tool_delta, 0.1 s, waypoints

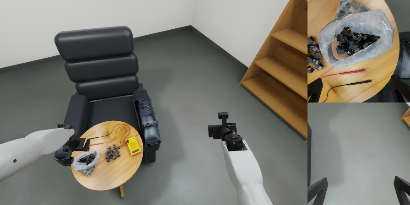R 359 737 429, 11 62 78, 99 -17 0, 89. L -429 865 344, 0 100 0, -100 0 0, 89. Base. Camera 1022, 0 78 63, 100 0 0

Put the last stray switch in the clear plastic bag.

done
